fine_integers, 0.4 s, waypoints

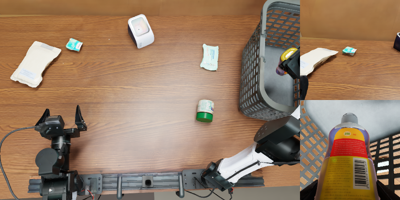R 371 -508 260, 44 -7 -90, -58 73 -35, 56. L 244 259 190, 99 6 -9, 6 -100 3, 98. Camera 50 -2 903, 30 -4 -95, -5 -100 3
37097,-50842,26026,-9693,25485,-3214,5613,24398,25905,19050,-23037,-975,-21025,9760

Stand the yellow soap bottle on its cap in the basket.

36879,-52139,20108,-7201,25450,1668,1547,24399,25902,19057,-23025,-967,-21037,9761
